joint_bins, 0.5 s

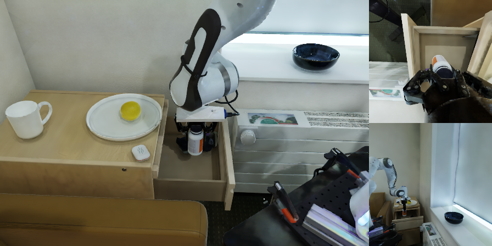R joints 31 41 -12 -123 21 162 35, 512 156 180, -1 -1 -100, 56 83 -1, 51. Camera -71 564 829, 66 -41 -64, -53 -85 0

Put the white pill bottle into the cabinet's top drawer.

121 154 136 143 131 139 125 33
